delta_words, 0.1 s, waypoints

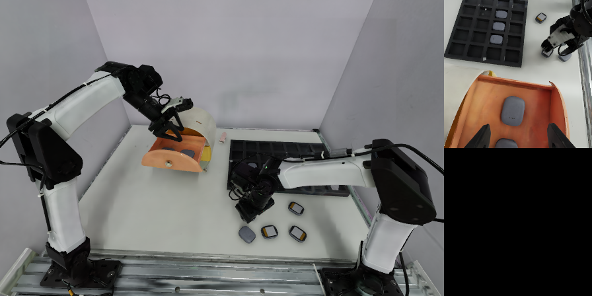R 113 616 365, -7 99 16, -82 3 -58, 66. L -136 388 521, 65 76 0, 4 -3 -100, 59. Camera 672, 1 66 75, 100 -2 0

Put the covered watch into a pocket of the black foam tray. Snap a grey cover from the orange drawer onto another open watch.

R left 10 up 10 near 30 ccw 3 tipleft 2 open 1 L left 30 down 30 away 10 tipaway 1 cw 1 tipleft 6 close 1
